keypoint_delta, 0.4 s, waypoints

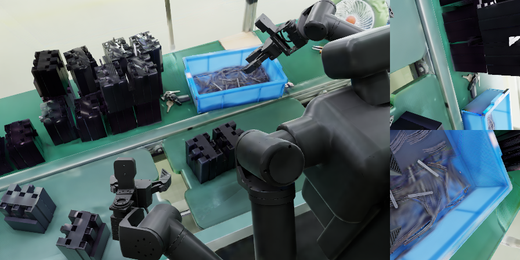R 202 912 1067, -56 80 22, 36 0 93, 63. L -153 871 549, 1 57 82, 100 -2 1, 108. Camera 1031, 0 78 63, 100 0 0

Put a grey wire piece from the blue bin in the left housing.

R445546528518502512476503440
